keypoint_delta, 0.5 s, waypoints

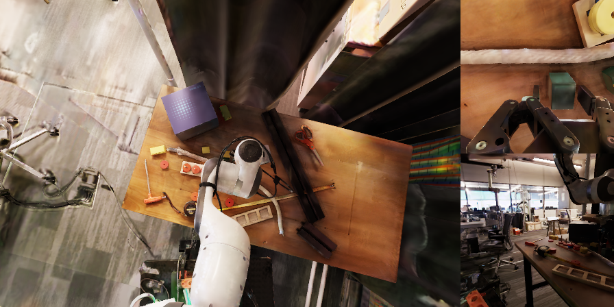R 57 963 118, 0 100 0, -82 0 57, 51. Camera 989, 0 99 17, 100 0 0

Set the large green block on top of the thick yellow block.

R501503500494501504503500496
